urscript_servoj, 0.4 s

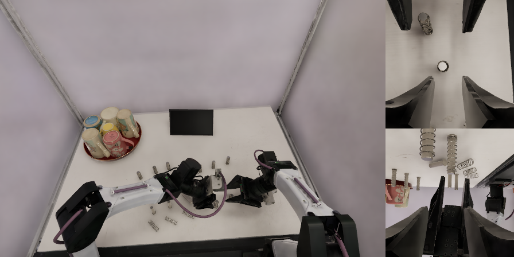R joints -1 75 46 -58 -36 92, 210 -180 113, 6 59 -80, -100 6 -4, 46. L joints -55 106 67 -3 31 21, 202 -115 77, -8 -79 -61, -100 5 7, 36. Camera -105 -46 859, 66 -1 -75, -5 -100 -3
servoj([-0.0152, 1.3056, 0.8066, -1.0182, -0.6255, 1.6120]) # right
rq_move(119) # right
servoj([-0.9608, 1.8447, 1.1624, -0.0460, 0.5438, 0.3581]) # left
rq_move(149) # left

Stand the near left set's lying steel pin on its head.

servoj([0.1013, 1.4542, 0.9677, -1.0885, -0.5705, 1.3504]) # right
rq_move(120) # right
servoj([-0.8967, 1.5471, 1.0811, -0.2168, 0.5655, 0.3789]) # left
rq_move(148) # left
